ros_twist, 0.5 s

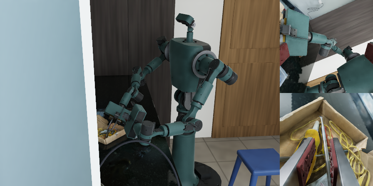R 570 156 47, 62 53 -58, 78 -45 43, 15. L 498 296 202, -7 -99 10, -37 12 92, 85. Camera 945 1678 831, -32 -88 -34, -94 34 0

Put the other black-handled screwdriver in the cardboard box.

right_twist: {linear: {x: 0.004, y: -0.067, z: 0.135}, angular: {x: 0.03, y: 0.11, z: 0.00}}
right_gripper: {position: 0.022}
left_twist: {linear: {x: 0.000, y: 0.000, z: 0.000}, angular: {x: 0.00, y: 0.00, z: 0.00}}
left_gripper: {position: 0.086}
